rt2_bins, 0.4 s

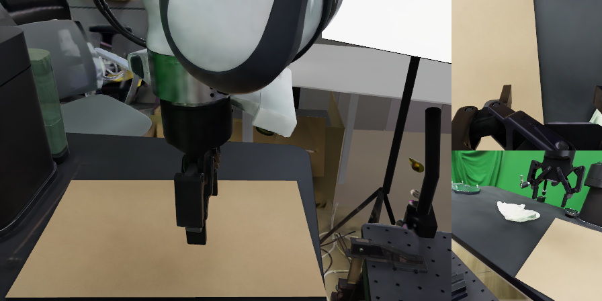R 385 -144 149, -2 -3 -100, -7 100 -3, 84. Camera 281 261 476, 16 -86 -49, -98 -19 0

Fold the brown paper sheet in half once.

0 148 129 86 131 126 142 0
